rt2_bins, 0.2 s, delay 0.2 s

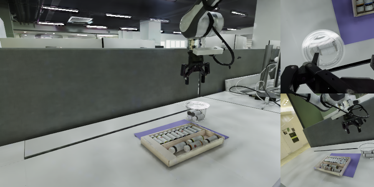R 667 -201 209, -1 -3 -100, 34 94 -4, 83. Camera 150 499 354, 80 -55 -22, -57 -82 -2

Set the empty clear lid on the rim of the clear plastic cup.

1 128 128 128 128 128 128 0
